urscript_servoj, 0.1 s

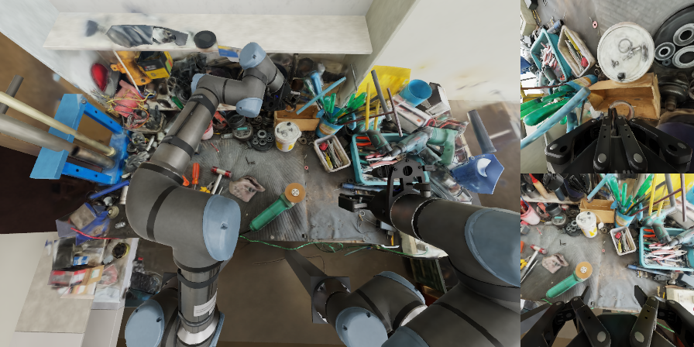R joints -60 -55 -122 -74 82 23, 371 -288 306, 34 3 -94, 10 -99 1, 87. L joints -103 -141 -51 -62 59 -185, 792 -151 161, 12 -56 -82, 26 82 -52, 7. Camera 290 -16 786, 28 1 -96, 2 -100 0
servoj([-1.0392, -0.9657, -2.1364, -1.2917, 1.4278, 0.3934]) # right
rq_move(3) # right
servoj([-1.7904, -2.4565, -0.8908, -1.0785, 1.0272, -3.2213]) # left
rq_move(235) # left

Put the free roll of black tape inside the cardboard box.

rq_move(2) # right
servoj([-1.7997, -2.4837, -0.8947, -1.0426, 1.0304, -3.2308]) # left
rq_move(255) # left
